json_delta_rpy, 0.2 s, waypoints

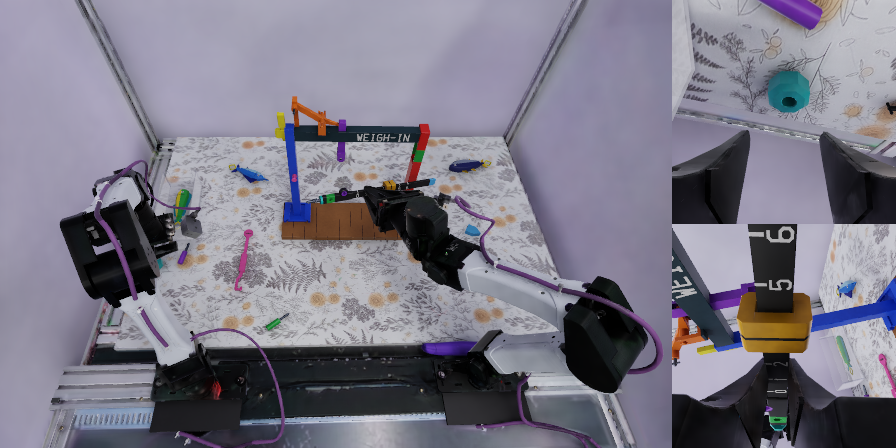R 335 -68 246, 94 28 -22, -23 2 -97, 16. L 299 475 58, 1 1 -100, -95 -30 -1, 54. Camera -199 42 899, 57 -4 -82, -3 -100 2

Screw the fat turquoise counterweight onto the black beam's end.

{"right": {"position": {"x": -1.0, "y": 0.0, "z": -2.1}, "rotation": {"roll": -0.4, "pitch": 0.4, "yaw": 0.3}, "grip": 0.00}, "left": {"position": {"x": -2.4, "y": -1.8, "z": 0.1}, "rotation": {"roll": -0.5, "pitch": 0.3, "yaw": 0.0}, "grip": 0.62}}
